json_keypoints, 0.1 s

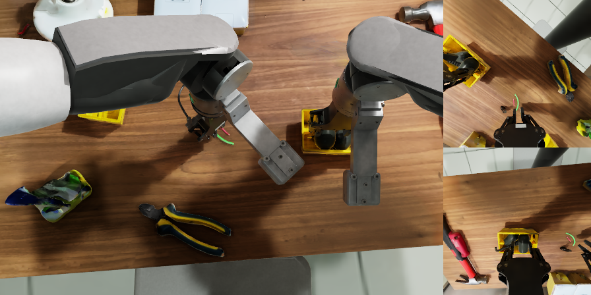R 380 -171 60, 0 -1 -100, -1 100 -1, 37. L 384 15 47, 0 -1 -100, -70 71 -1, 12. Camera 153 -4 850, 24 1 -97, 2 -100 -1
{"right": {"points": [379.6, -169.8, 180.4, 380.1, -199.2, 60.5, 379.8, -141.8, 60.2]}, "left": {"points": [383.8, 17.0, 167.4, 372.6, 26.6, 47.3, 395.3, 3.8, 47.6]}}

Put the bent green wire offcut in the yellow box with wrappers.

{"right": {"points": [379.5, -168.9, 186.2, 380.2, -198.0, 66.3, 379.6, -140.8, 66.0]}, "left": {"points": [383.2, 15.7, 141.2, 372.1, 27.3, 21.3, 393.9, 5.2, 21.1]}}
